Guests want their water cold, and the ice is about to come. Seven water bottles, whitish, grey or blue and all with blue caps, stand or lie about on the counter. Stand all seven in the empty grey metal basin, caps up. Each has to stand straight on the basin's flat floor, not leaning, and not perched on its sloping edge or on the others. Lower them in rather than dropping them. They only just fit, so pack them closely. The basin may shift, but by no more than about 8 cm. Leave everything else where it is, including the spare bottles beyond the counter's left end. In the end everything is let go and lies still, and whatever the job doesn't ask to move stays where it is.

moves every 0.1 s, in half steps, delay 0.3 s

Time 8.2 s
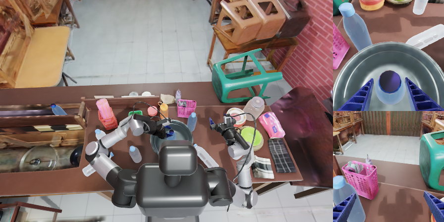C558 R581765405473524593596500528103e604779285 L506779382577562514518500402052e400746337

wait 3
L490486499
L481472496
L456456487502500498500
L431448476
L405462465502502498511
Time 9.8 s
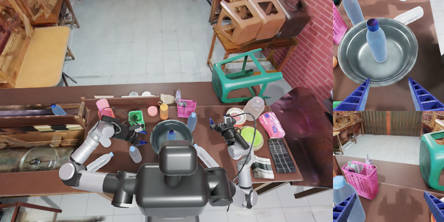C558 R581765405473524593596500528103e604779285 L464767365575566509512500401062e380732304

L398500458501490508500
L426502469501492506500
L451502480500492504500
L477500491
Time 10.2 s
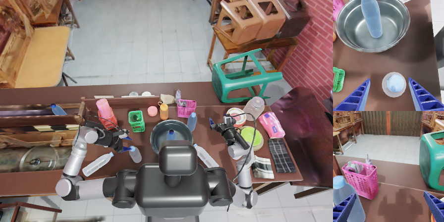C558 R581765405473524593596500528103e604779285 L443768356569572510515499401062e379737291

L494498499
hold
hold
L508508503
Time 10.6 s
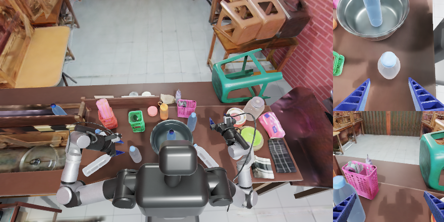C558 R581765405473524593596500528103e604779285 L431769351565575513519500402062e380741284

L517518504501498496500
L533536506501498494500
L543548509501498494500
L543544505500500496491
L537538504498500498491
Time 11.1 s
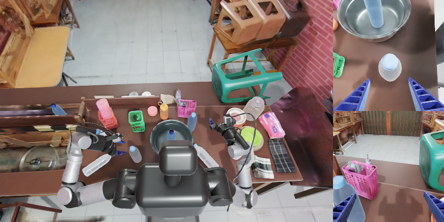C558 R581765405473524593596500528103e604779285 L434771352566573514521501402062e380743284

L525524503500500500492e507530509
L514512500e509532509
L510504501502500498463
L504502501500500498464
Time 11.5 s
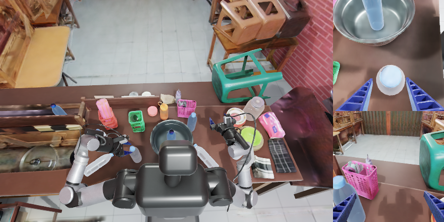C558 R581765405473524593596500528103e604779285 L441780353568572515522500402053e381747283

L502500502500500500478
L502500500500500500483
L500500500500500500483
L500500500500500500483
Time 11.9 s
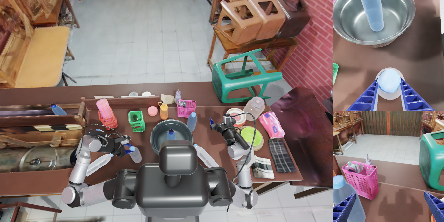C558 R581765405473524593596500528103e604779285 L443781353568572515521500402034e382750284

hold
L502488502
L504474501500502500490
L524442513500514500490
L541418525502522500490
L564406530504522500490
L578404529502522498490e504414596
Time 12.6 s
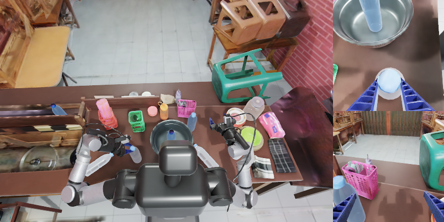C558 R581765405473524593596500528103e604779285 L444778353568572512519499402033e382747288

L589408521502516500490e515418589
L595412517502508500490
L602430514
L609446515504500498490
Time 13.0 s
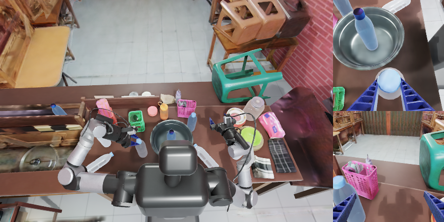C558 R581765405473524593596500528103e604779285 L456762357569572502504499400033e380733303

L588466511
L561482507
L529492505
L510492501
